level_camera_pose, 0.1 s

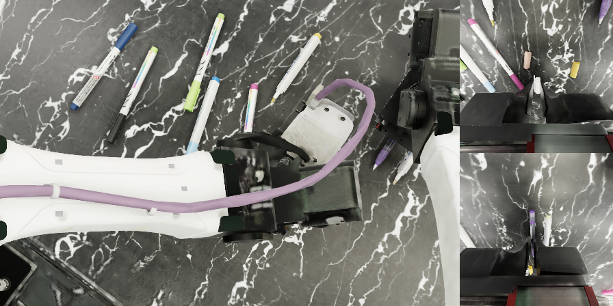R 208 743 181, 21 93 30, 82 0 -57, 8. L 39 741 95, 22 92 33, 83 1 -56, 13. Camera 760, -2 98 19, 100 2 0
R552686295521593530582500443008 L510685274522592533583501444013

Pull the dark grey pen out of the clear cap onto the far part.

R552685295521593530582500443000 L509685274521592533583501444000
